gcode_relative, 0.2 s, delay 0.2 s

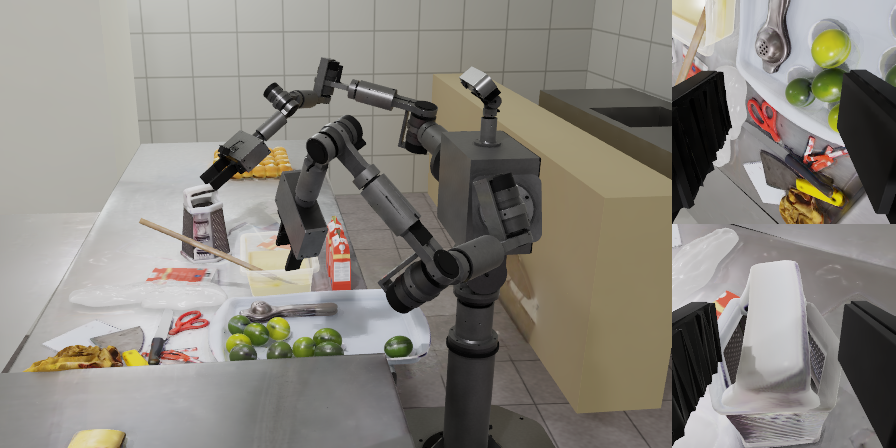R 643 -143 205, 75 35 -57, 43 -90 0, 54. L 464 427 224, 17 -53 -83, -24 79 -56, 51. Camera 514 1774 774, -10 -93 -34, -99 11 0

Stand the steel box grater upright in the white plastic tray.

T1 G91 G1 X8.7 Y4.9 Z-6.3 A-0.1 B-0.3 C1.0 S54.3
T2 G91 G1 X0.0 Y0.0 Z0.0 A0.0 B0.0 C0.0 S49.8
